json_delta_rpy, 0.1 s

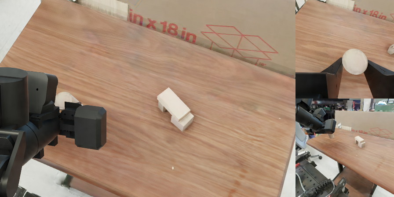R 426 110 84, 72 6 -70, 22 -96 15, 27. Camera 248 -123 667, 39 18 -91, 42 -91 0

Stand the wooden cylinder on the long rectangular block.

{"arm": {"position": {"x": 13.6, "y": -24.4, "z": 8.0}, "rotation": {"roll": 0.0, "pitch": 0.1, "yaw": -3.3}, "grip": 0.24}}
